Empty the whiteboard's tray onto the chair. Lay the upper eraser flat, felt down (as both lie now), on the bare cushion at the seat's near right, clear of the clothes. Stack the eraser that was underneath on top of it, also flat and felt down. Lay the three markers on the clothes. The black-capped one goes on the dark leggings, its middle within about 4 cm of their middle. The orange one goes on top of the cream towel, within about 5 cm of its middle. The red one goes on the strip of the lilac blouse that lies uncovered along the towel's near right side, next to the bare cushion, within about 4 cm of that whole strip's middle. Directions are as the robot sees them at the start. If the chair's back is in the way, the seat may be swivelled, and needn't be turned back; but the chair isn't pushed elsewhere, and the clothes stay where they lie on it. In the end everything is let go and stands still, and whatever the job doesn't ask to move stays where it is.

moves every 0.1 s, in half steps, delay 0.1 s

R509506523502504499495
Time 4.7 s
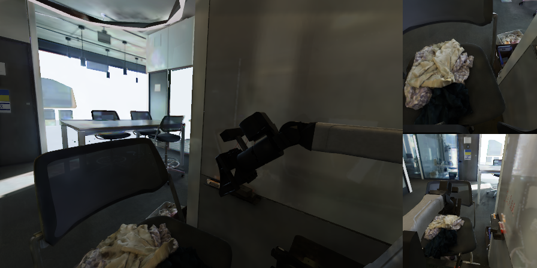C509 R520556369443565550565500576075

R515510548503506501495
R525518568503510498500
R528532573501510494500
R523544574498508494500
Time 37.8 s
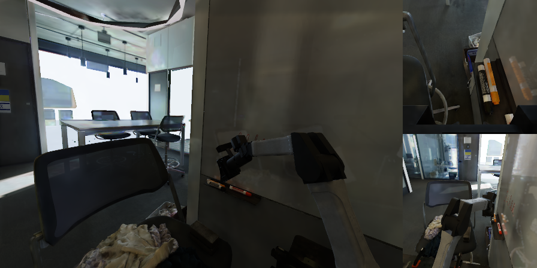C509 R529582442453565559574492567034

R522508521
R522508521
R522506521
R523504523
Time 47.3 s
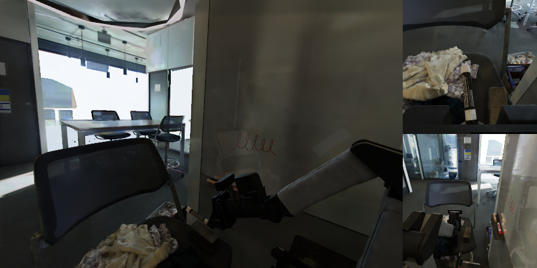C509 R509594379426543552558501582015

R487524424503500508490
R489534427502502506490
R492538431499504506490
R493552437499504503490
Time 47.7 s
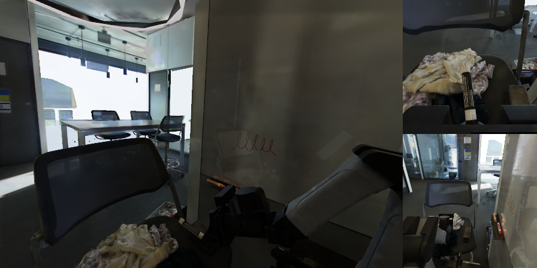C509 R504596366422538549554502584015

R495566443498506501490
R504592456497506495490
R512604465494508492490
R518584480495508489490
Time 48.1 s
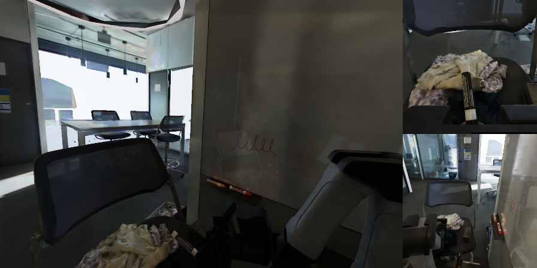C509 R500603356419532549553504585015

R516572484495506489490
R511558488498506494490
R510560486498504494490
R516562484497504492490
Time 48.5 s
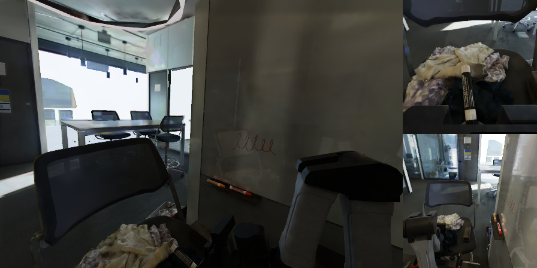C509 R500612354420533550554504584015

R518552490497504492490
R515544494498502494490
R514538495498502494490
R514538495498502494490
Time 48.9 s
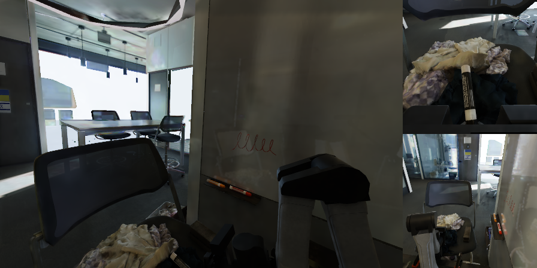C509 R500617353421534551555503584015

R513536494498502494490
R513534494
R511530495
R511524495
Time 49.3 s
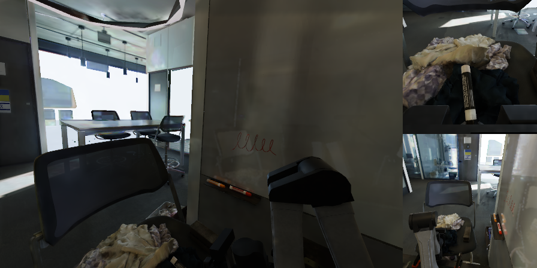C509 R501621353421535551555503583015

R509518496
R509514496
R509514496
R509514496
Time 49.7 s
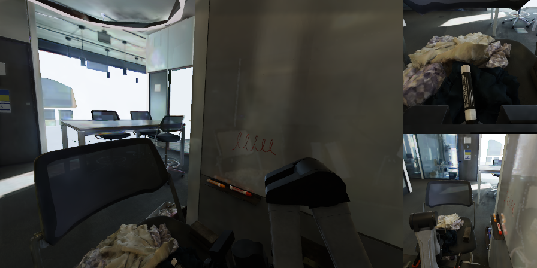C509 R501622353421535551555503583015

R509514496
R508508497
R503504498
hold
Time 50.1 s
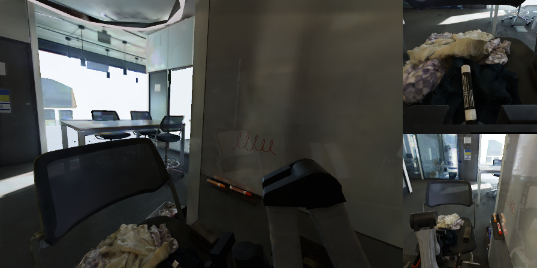C509 R502623352422536551556502583015

hold
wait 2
R500500500500500500522
R500500500500500500522
R500500500500500500520
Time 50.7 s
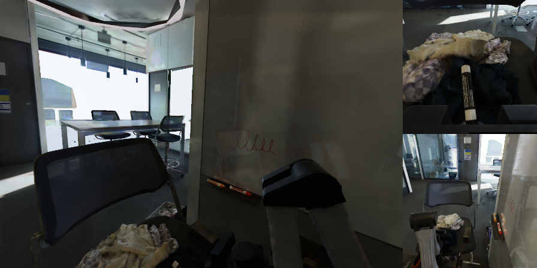C509 R502623352422536551556502583026

hold
hold
hold
hold
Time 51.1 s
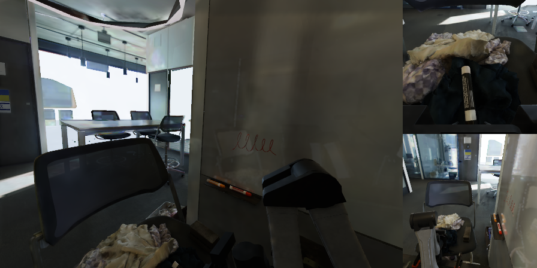C509 R502623352422536551556503583035

hold
R500474500
R500446500
R495410503
R482382510505500514500
R486390526503502512500
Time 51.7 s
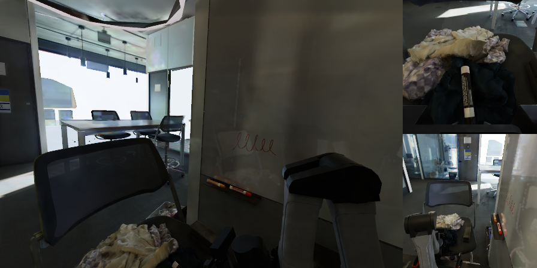C509 R504618351424541550556501583035

R488398542504502509500
R485404563505504511500
R488412578507504510500
R491422583507502507500
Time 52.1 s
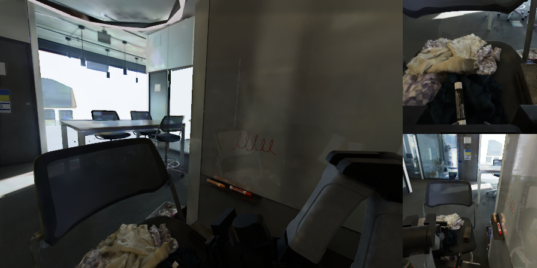C509 R505608357427542553559502581035

R494428584506500505500
R494428584506500505500
R493428585509498506500
R494428587509498506500
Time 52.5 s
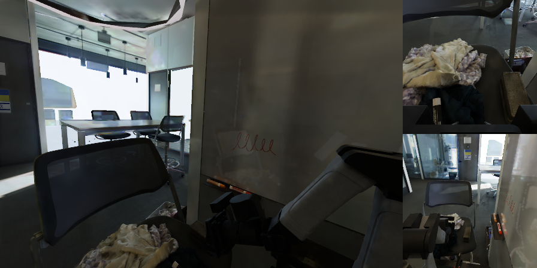C509 R506602370430544556563502577035

R496434587509500503500
R501442587507500500500
R504452587506500498500
R505460589505500497500
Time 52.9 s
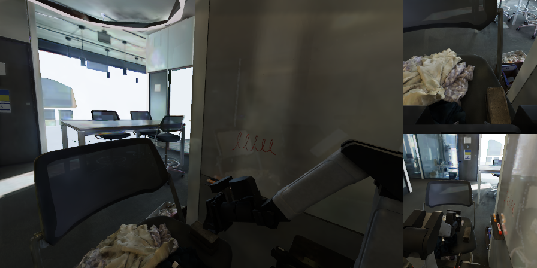C509 R507595383432543559566501575035

R506462590505500497500
R506462590505500497500
R507460592506502498500
R509460591508502497500
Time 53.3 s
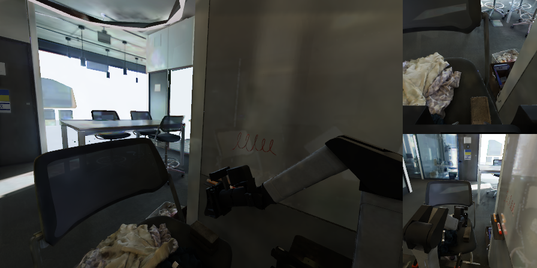C509 R509592397435545561569499573035

R510462593507502495500
R511462591505502497500
R513460593505504497500
R514460595505504497500
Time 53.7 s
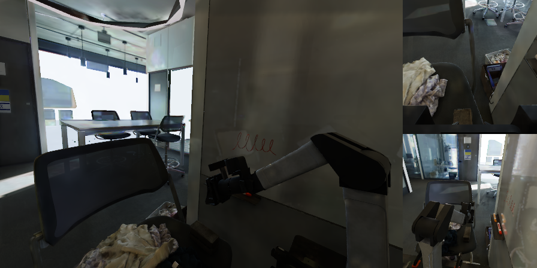C509 R510589410439547564571498570035

R514462595507504495500
R515462596507504495500
R516464595507504495500
R518464594507504495500
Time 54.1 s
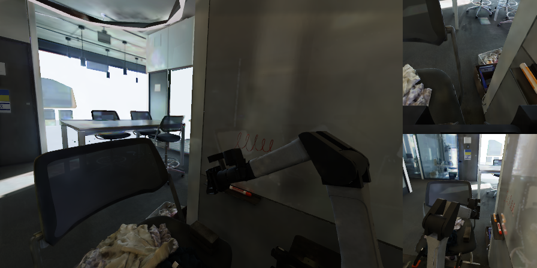C509 R511585424443549566574496567035

R518464594505504497500
R521464595505504497500
R521466595507504495500
R525472594507504495500
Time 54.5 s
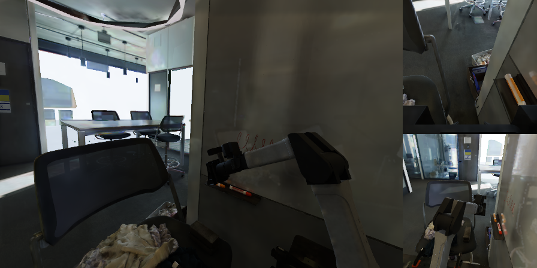C509 R513582438447550569577494564035

R531480592505502497500
R528486566
R533498555
R531504549503498498500
